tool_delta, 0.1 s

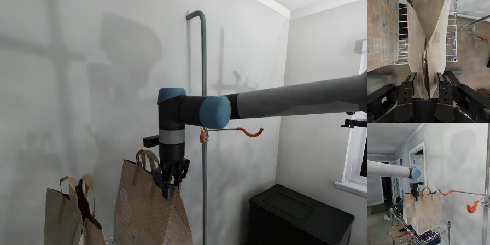R -37 292 496, -1 100 2, 70 0 71, 33. Camera 576, 0 17 99, 100 0 0

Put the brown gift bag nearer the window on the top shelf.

R501496507500499499540
